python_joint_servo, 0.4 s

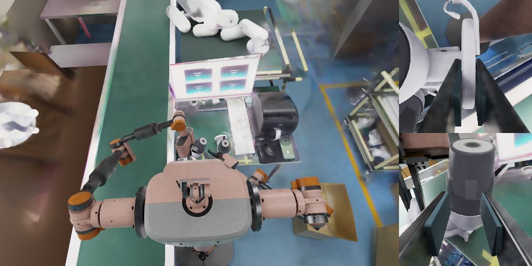R joints 99 -62 -133 -114 12 18 35, 357 -59 189, 71 70 -12, 63 -70 -35, 28. L joints -142 -93 162 -89 -70 102 26, 339 40 179, -33 -11 -94, -88 38 27, 8. Camera -160 -15 1309, 50 0 -87, -5 -100 -3
right.servo_j([1.732, -1.088, -2.326, -1.994, 0.207, 0.312, 0.613])
right.gripper.move(0.028)
left.servo_j([-2.473, -1.625, 2.826, -1.559, -1.229, 1.773, 0.454])
left.gripper.move(0.008)

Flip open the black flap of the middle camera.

right.servo_j([1.656, -1.144, -2.247, -1.958, 0.375, 0.339, 0.405])
right.gripper.move(0.027)
left.gripper.move(0.000)
